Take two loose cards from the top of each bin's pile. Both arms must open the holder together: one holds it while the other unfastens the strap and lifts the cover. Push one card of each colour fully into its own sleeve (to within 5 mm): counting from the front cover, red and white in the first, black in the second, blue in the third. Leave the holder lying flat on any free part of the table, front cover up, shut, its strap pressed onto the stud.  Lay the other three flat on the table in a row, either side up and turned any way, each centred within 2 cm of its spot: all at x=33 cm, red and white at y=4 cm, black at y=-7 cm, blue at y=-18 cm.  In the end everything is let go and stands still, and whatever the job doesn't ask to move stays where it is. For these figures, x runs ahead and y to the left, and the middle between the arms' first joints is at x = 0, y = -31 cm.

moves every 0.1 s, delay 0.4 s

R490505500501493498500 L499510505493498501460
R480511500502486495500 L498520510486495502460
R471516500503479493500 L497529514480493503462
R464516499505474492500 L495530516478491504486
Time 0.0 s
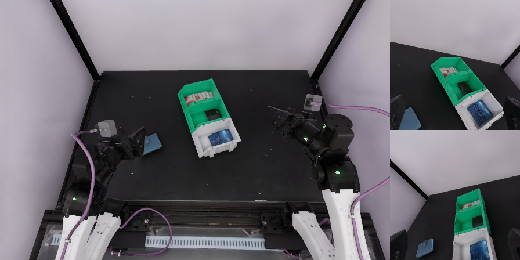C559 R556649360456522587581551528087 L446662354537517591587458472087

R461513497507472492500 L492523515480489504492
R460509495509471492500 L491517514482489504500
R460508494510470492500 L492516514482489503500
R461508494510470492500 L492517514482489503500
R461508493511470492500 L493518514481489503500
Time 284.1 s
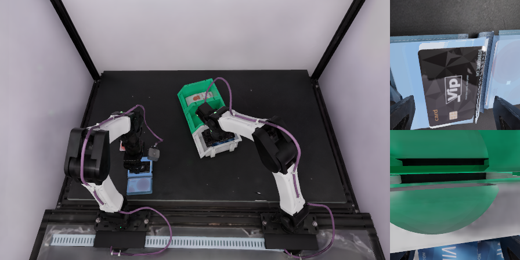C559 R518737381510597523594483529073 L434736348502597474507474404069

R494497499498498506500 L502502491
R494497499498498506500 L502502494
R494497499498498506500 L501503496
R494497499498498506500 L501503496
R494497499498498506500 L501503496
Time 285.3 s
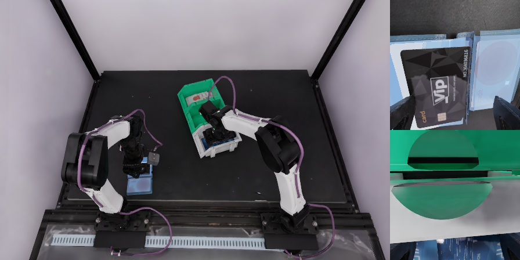C559 R518736381506597522595488530073 L434736343502596474507473404069

R495497499498498506500 L500502499
R494497499498498506500 L500499499
R494497499498498506500 L500496499
R494497499497498506500 L500496499502500500519
R494497499497498506500 L500496500504500500519
R494493499497498506500 L500498502507500500512
R494488499497498506500 L500500507509500500500
R494485498497498506507 L500500509510500501500
R493482498498498506507 L499500509510500501500
R489481495499499504500 L499499510509500501500
R486480493500499501500 L498498510507500501500
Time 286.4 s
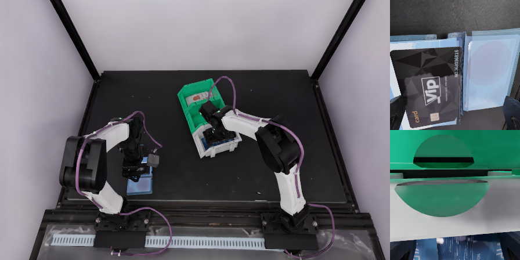C559 R518736381506597522595488530073 L435735341502597475507475403086

R484480491501499500500 L498499510505500501500
R482480491502499499500 L498501510505500502500
R482481494 L498501510504500502500
R487482499503500500500 L498501510504500502500
R491483500502501499500 L498502510504500502500
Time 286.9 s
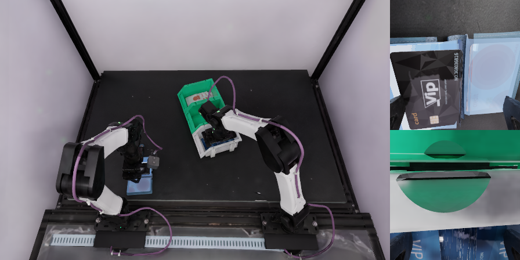C559 R517736380505598520594489531079 L435736341503598481506481402086

R492483502503502499500 L498503509504500501500
R490484502504501498500 L498504509504500501500
R489486501504501498500 L498505509504500501500
R490487502503501498500 L498505509504500502500
R493488504503501500500 L498504509503500502500
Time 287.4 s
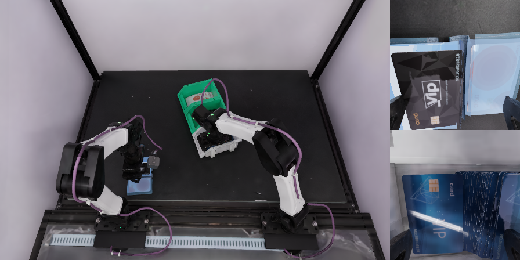C559 R513735375507598519594487532080 L435736341503598481507481402086

R493488504 L498504509503500502500
R492489504502500502500 L497504508503500501500
R492489504502500502500 L497504509503500501500
R492489504502500502500 L498504509503500501500
R493489504502500502500 L498504509503500501500
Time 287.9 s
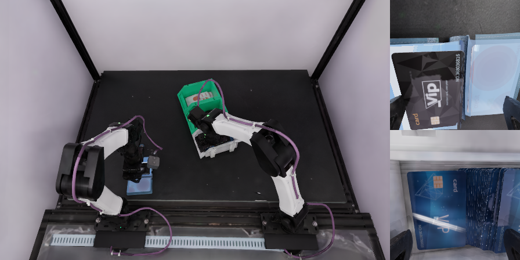C559 R512734374511597521593483531080 L435736341503598482507482402086

R495492504 L498504509503500501500
R497495502 L498504509503500501500
R499497501 L498504509503500501500
L498504509503500501500
L497504509503500501500
